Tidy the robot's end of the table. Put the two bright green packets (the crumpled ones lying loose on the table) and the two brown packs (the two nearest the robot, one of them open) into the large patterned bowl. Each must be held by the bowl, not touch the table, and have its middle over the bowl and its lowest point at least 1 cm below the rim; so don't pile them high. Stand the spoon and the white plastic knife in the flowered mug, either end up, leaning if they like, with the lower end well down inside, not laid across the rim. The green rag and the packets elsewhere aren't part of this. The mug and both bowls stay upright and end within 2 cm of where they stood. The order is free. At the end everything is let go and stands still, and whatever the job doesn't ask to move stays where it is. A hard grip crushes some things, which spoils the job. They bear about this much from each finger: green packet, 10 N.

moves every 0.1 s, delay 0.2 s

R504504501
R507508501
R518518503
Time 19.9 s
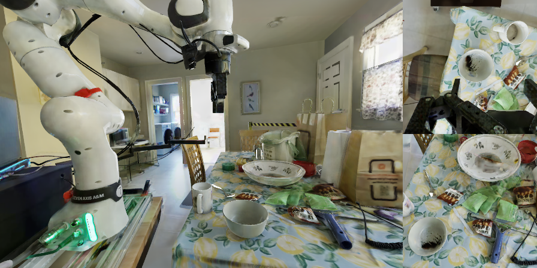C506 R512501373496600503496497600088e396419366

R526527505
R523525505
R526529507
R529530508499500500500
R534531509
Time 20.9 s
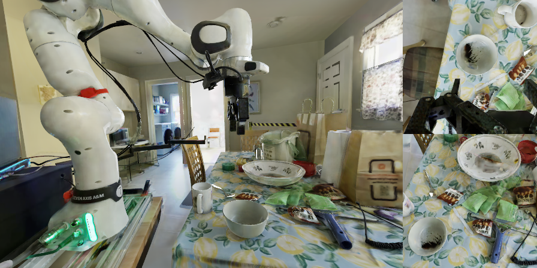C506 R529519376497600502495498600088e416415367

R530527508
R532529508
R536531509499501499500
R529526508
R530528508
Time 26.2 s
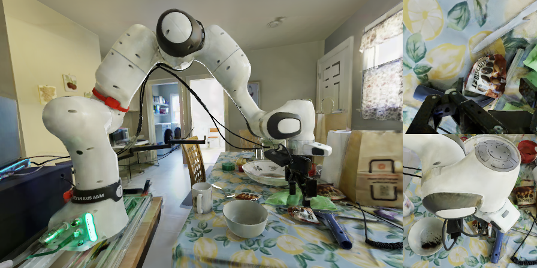C506 R583581385500600499505501600079e486448373

R505519503502507500500
R504515503502505500500
R503512503502503500500
R502511504502503500500
R501510504
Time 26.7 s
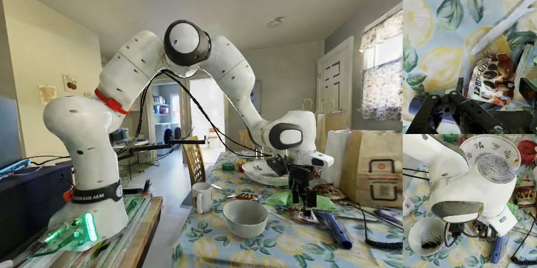C506 R584589385500600498512502599079e490453375

R500510504
R500510504
R500510503
R500507503
R500505503
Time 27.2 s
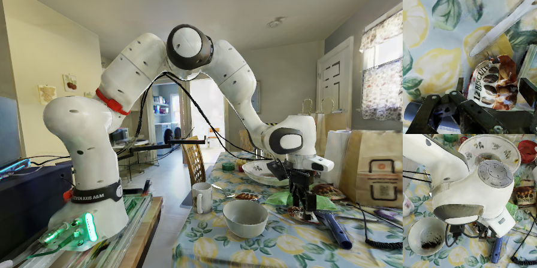C506 R584593385500600498513502599079e491455375

R500502503
R500501503
R500500503
R500500503
R499500503
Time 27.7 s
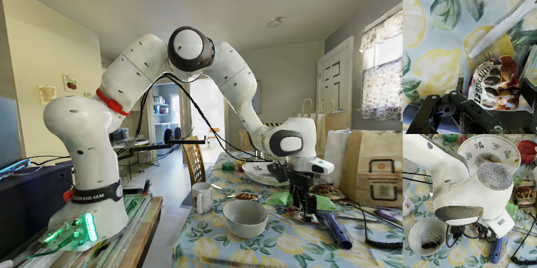C506 R585594385500600498514502599079e491456375

R499501502
hold
hold
hold
hold
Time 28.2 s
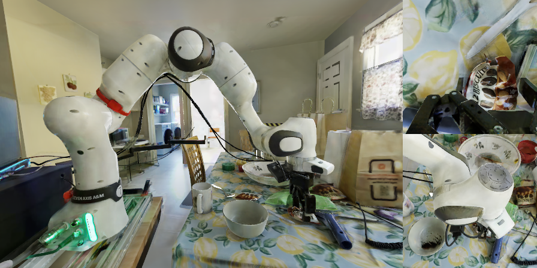C506 R584594386500600500516500599079e491456375

hold
hold
hold
hold
R500499498
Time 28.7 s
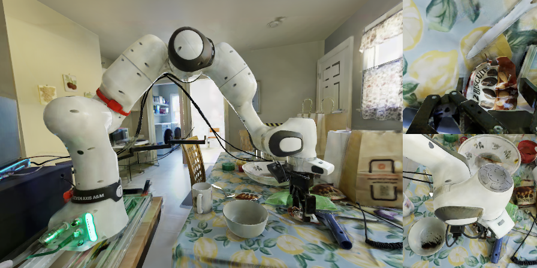C506 R584594386500600500515500599079e491457375

R500499496
R499499492500499501500
R498500488
R498500490
R497500489
R496500489
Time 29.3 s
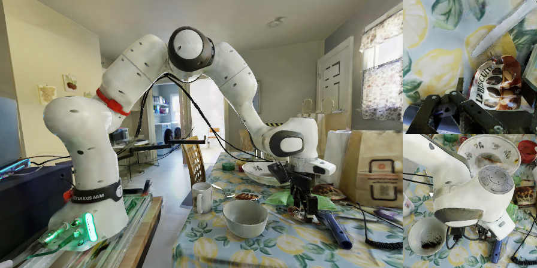C506 R585594384500600499513501599079e491457375

R496501490
R496504493
R495507495
R496506497
R497506498
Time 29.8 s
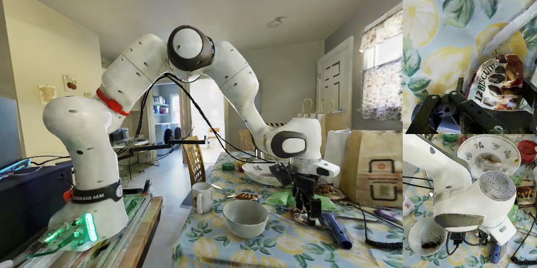C506 R585595381500600499513501599079e492457374

R498506499
R499504499
R500503499
hold
hold
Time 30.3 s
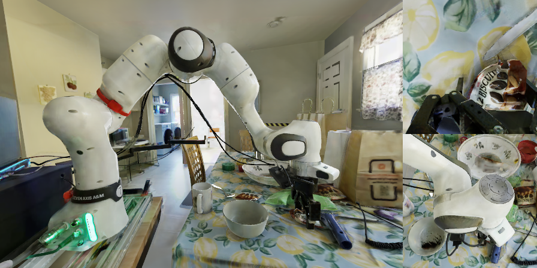C506 R584597381499600499513501599079e492458374

hold
hold
R500500499501500500460
R500499500501500500460
R500499501501500500460
R499499502501500500461
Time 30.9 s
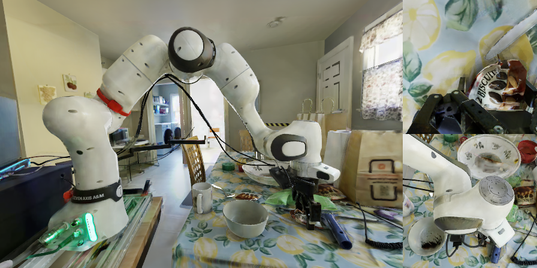C506 R584597380499600499513501599066e492458373

R498500501500500500463
R498500501500500500463
R497496501500500500463
R495492500
R493479500
R490466499
R489454498
R487446498
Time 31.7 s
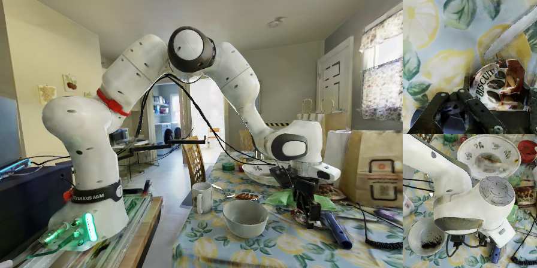C506 R585595380500600500513500599064e491456373

R486452498
R485462497
R485476497
R485486497
R487492498
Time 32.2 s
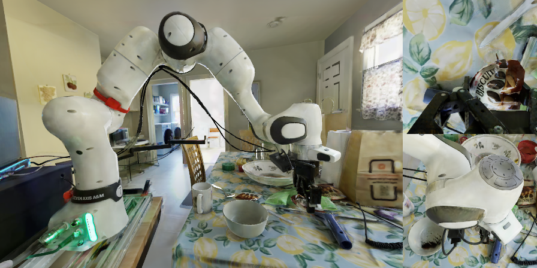C506 R585581380501600500513499599064e487449372

R488493498
R490492498
R491492498
R492492498
R494493498
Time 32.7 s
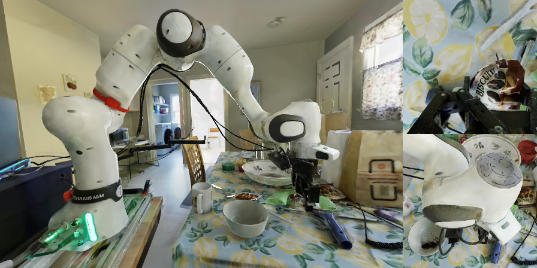C506 R583581380500600500513500599064e486448372

R496495499
R498498499
hold
R501502499
R502502499
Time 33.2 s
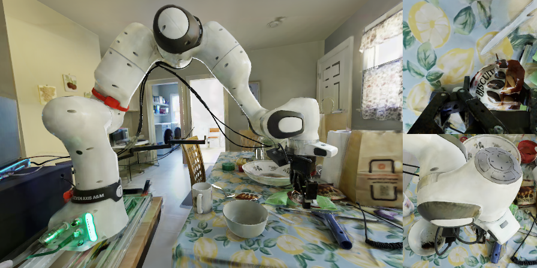C506 R581579380499600500514500599064e484446372

R502502499
R502502499
R502502500
R502502500
R502502500
R502502500
R504500504500498499490
R506498509501497498490
R511493522502492495490
R516487534503488493490
R514488530503490493490
R515485533503489492490
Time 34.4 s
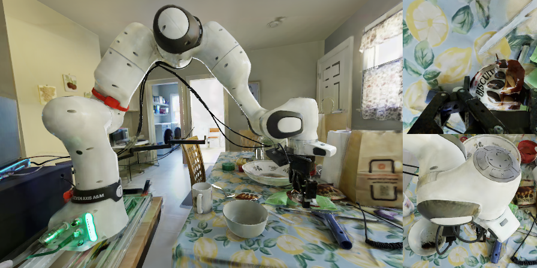C506 R583578384502600502508498600064e484445372

R517483535502488491490
R518481541503486490490
R514484532502489493490
R514486533501489492490
R516486534501488491490
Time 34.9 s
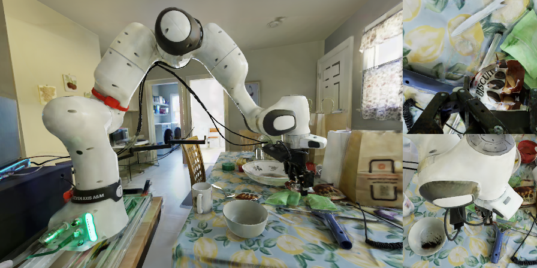C506 R588573397510599507494494600064e484445374

R519486540501486489490
R515489532501489492490
R516492534501488491490
R519494536500487490490
R523495542500486489490
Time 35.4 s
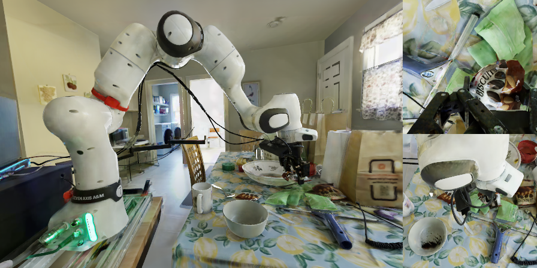C506 R592569409518598511480493598064e484445377

R519498534500489491490
R520501536500489491490
R522502538500488490490
R525502544500486488490
R521503536500489490490
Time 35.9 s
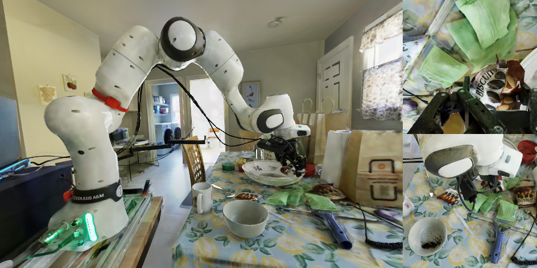C506 R597567422527595515465495594064e485447380

R522504538500489490490
R523504540500488489490
R526504545499487488490
R522505536499490490490
R522507538499489490490
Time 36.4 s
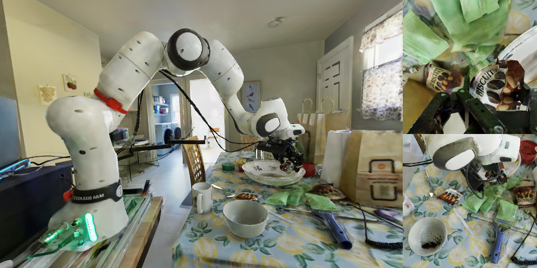C506 R603567436535592519452500588064e487453384

R524508540499488488490
R526509544498487487490
R522508536499490489490
R523510537498490489490
R524511539498490487490
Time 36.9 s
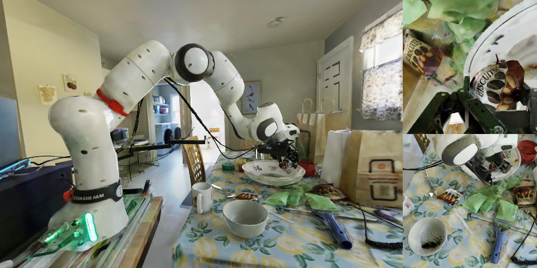C506 R608568450543587524441507580064e490460389

R527512543497488486490
R522512536498491488490
R522515537497490487490
R524517537497489486490
R521515531497490487490
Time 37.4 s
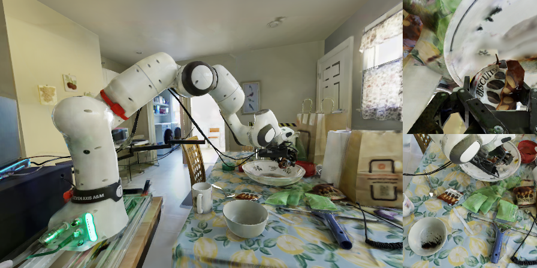C506 R613572462550582527433516573064e493470395

R520521528498493490490
R518523522498495492490
R516519517499497494490
R513519513499498495490
R511518510499498496490
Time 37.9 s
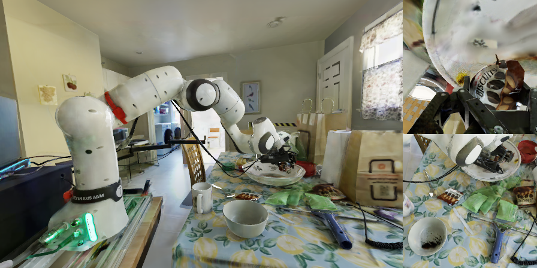C506 R618578470554579529429524567064e494482399

R509517508499498496490
R508516507499499497490
R506514506499499497490
R506513506499499497490
R505512506
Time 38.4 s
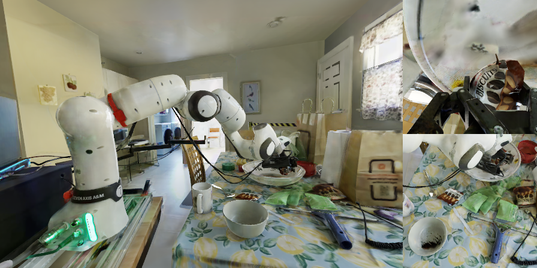C506 R620584472555578530430525567064e495490400

R504512505
R504511505
R503508504499499498518
R503505504499499498518
R502504504499499498518
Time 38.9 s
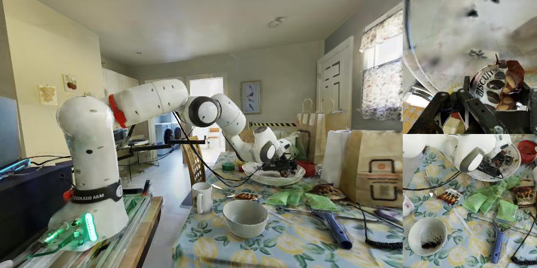C506 R621587472556577530430525567064e495494401

R502503504499499498510
R501503504
R501504503
R500503502
hold
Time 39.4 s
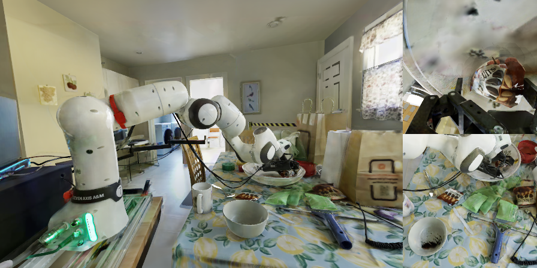C506 R621587473557577530430526566081e495496401

hold
hold
hold
hold
hold
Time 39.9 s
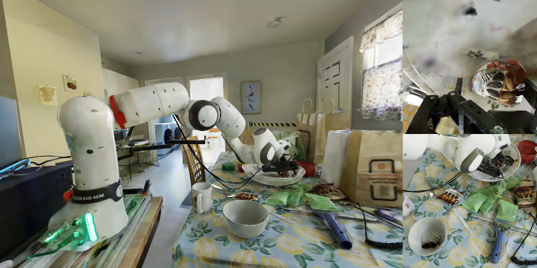C506 R621588473557576530430527565081e495497402

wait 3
R498495499
R495490497
R489476494
R483464490
R479445485500505507500
R476431482501509511500
R477423479502514516500
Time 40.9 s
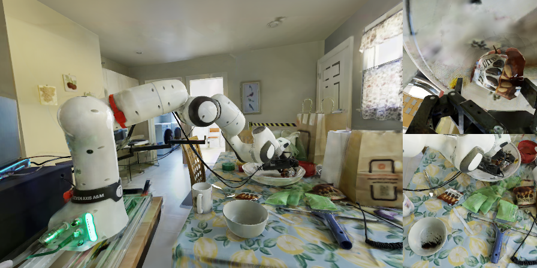C506 R621581473559574531431528567081e494489401

R476422476503518520500
R476433467503520522500
R476445461504521522500
R477467453504520520500
R479483449504519518500
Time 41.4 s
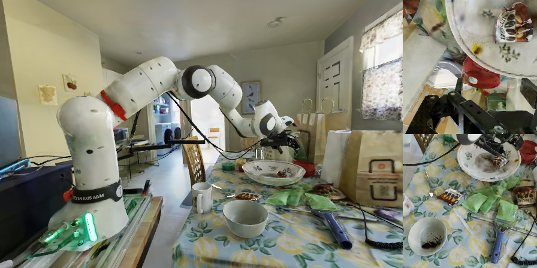C506 R620552466552582523443514581081e490468398

R480495450503517516500
R481500451503515515500
R481501452503515514500
R481500453503515514500
R481499465503511512500
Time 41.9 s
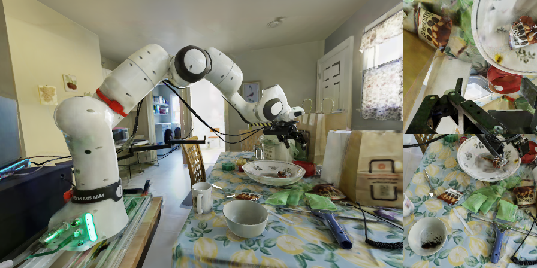C506 R619548446543589515462503592081e488458392

R481498466503511511500
R481497464503512511500
R481498459502514512500
R482497468502511510500
R483497467502511510500
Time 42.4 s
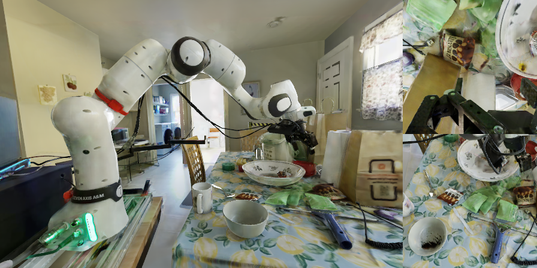C506 R618549430536593509477499597081e488455388

R482498466503512510500
R482499461503514511500
R483499471503511509500
R483507473502513510500
R483516475502516511500
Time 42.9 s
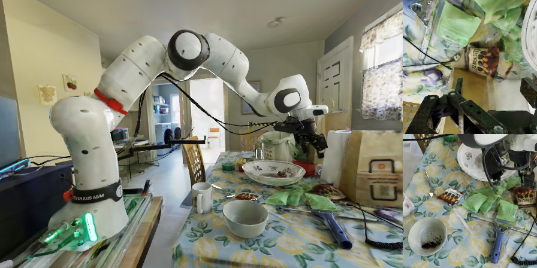C506 R618549414530595504494498600081e487453384

R484518480502515511500
R488528487502515510500
R491538494502515509500
R494543499502515508500
R496536504502511507500
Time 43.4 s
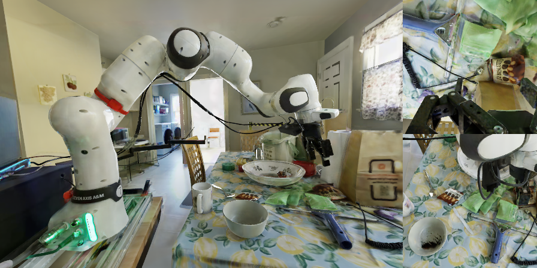C506 R614555403521598498513499599081e489455383

R498531507502509506500
R499525509502507505500
R500521510502506504500
R499519510502505504500
R498517510502504504500
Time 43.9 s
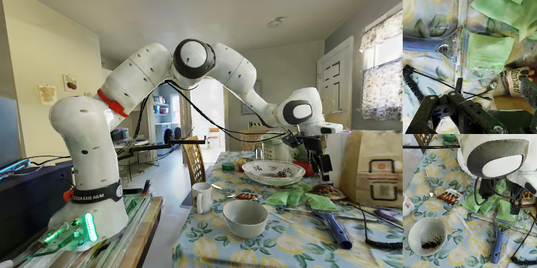C506 R614568401516599495525501597081e492461384

R498514510502503504500
R498510510502502504500
R498509510502501503500
R497509510502501503500
R497510510503501503500
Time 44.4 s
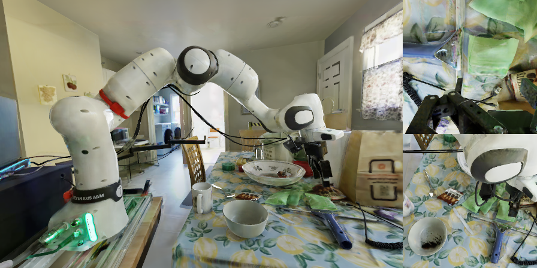C506 R614572400515599494529502596081e494465385

R497510510503500503500
R497508510503500503500
R497506510503500502500
R497504510503500502500
R497502510503500502500
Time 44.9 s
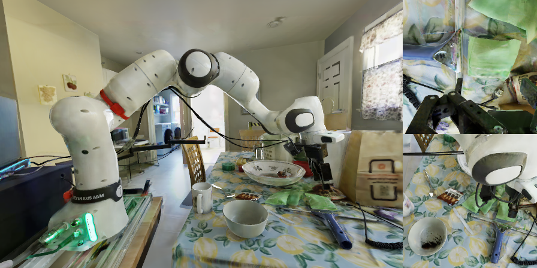C506 R614575400514599494529502596081e495467385

R497502510503500502500
R497502510503500502500
R497502508
R497502506
R498501503
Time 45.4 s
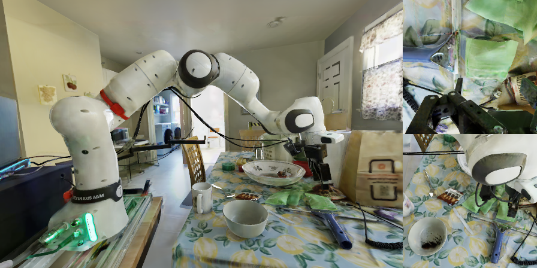C506 R614575402514599496530500595081e495467385

hold
hold
hold
hold
hold
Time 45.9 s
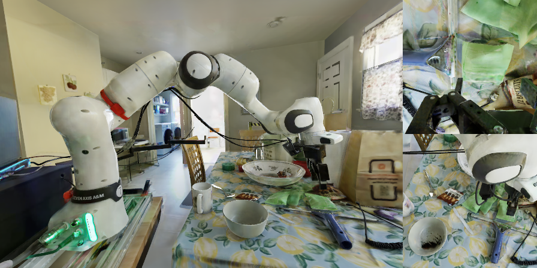C506 R614575403513599496529500596081e495468386

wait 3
R501504500
R502507501
R505518502
R507526503
R509532503
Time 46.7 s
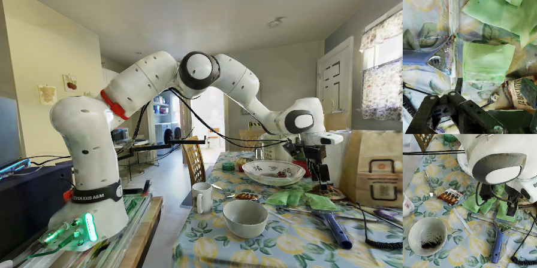C506 R614577403512599496529500596081e495470386

R509532503
R510525502
R510520501
R510515501
R509512500
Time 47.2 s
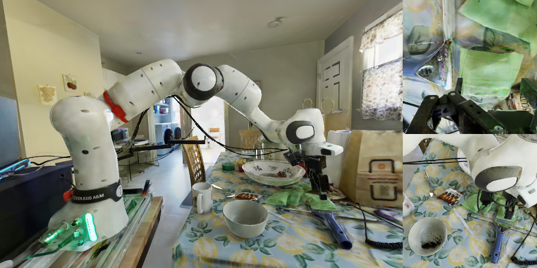C506 R614587404511599495528501596081e498477386

R508511500
R508511501
R507510501
R507511501
R507509501
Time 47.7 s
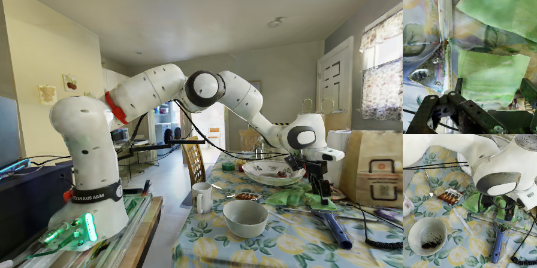C506 R615591403511599495528501596081e499482386

R507506500
R506503500
R506501500
R505500501
R505500501
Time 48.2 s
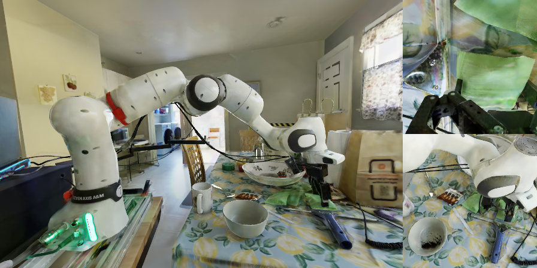C506 R616594403511599495528501596081e499484386

R504501501
R502502501
R501502502
hold
hold
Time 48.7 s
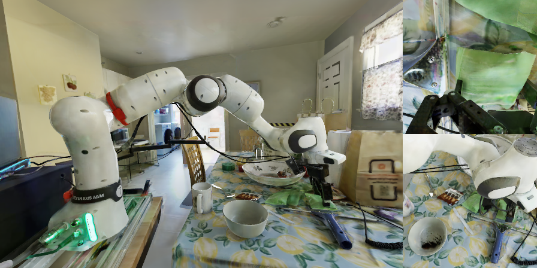C506 R617594403513599496529500596081e499484386

hold
hold
hold
R499499499499501500484
R499498499499501500484
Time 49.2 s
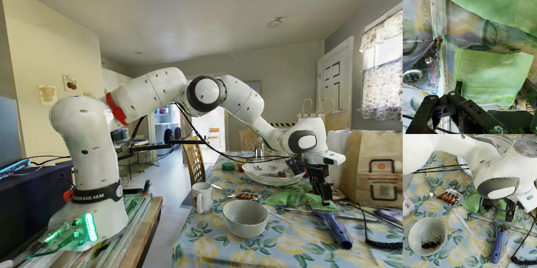C506 R617594404513599497529500596081e499485386

R499498499499500500488
R499498499
R499499499
R499498499
R497494499
